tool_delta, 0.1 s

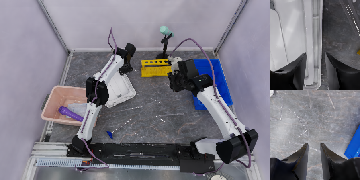R 175 742 449, -26 77 59, 92 0 40, 23. L -101 895 646, -19 91 37, 89 0 45, 33. Camera 967, -3 87 50, 100 4 0

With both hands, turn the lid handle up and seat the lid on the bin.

R500500500500500500501 L495509499500501500499
